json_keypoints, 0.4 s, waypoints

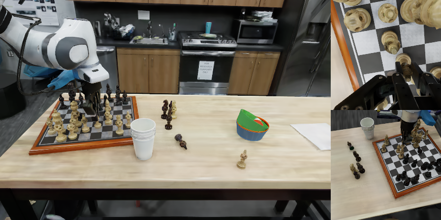R 529 -76 69, 2 0 -100, 98 22 2, 20. Camera -66 -458 481, 85 16 -49, 20 -98 3
{"arm": {"points": [526.7, -75.6, 189.4, 509.6, -80.2, 69.0, 549.1, -71.2, 69.9]}}

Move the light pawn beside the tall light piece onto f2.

{"arm": {"points": [513.5, -80.6, 197.3, 503.4, -82.9, 77.3, 523.3, -78.0, 77.3]}}
